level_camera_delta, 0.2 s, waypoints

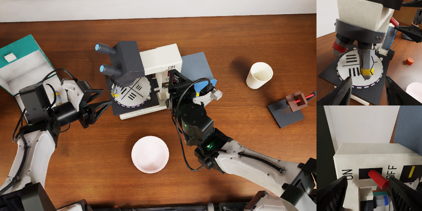R 53 667 344, -27 16 95, 7 99 -14, 57. L -151 702 302, 79 30 53, 59 -15 -79, 46. Camera 888, 1 93 37, 100 -1 0

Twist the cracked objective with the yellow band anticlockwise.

R498472502506500506501 L500500500500500500501
